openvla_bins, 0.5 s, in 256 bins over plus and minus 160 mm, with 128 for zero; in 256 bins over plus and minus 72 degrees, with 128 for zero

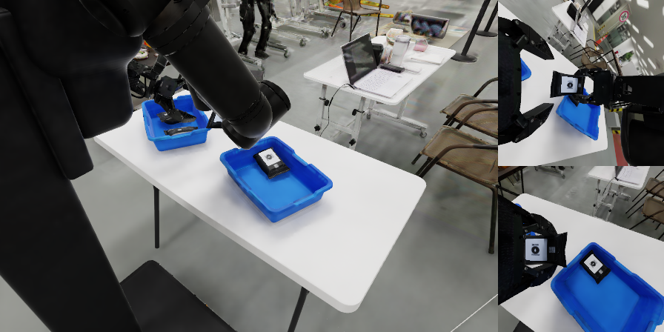R -46 -157 1030, 19 52 84, -22 85 -48, 66. L -152 -192 1031, 86 36 35, -16 86 -48, 103. Camera 697, 1 -78 -63

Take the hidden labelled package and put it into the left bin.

123 123 134 128 127 125 118 135 131 131 129 129 128 255
